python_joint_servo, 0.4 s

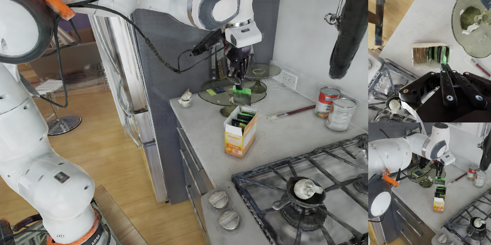R joints 17 -2 -26 -109 4 117 65, 591 -78 253, 18 4 -98, 95 24 18, 2. Camera 38 -491 576, 50 67 -55, 75 -65 -10
arm.servo_j([0.300, -0.042, -0.453, -1.902, 0.065, 2.046, 1.135])
arm.gripper.move(0.002)

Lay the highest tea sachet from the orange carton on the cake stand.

arm.servo_j([0.341, -0.136, -0.373, -2.046, 0.048, 2.343, 1.294])
arm.gripper.move(0.000)
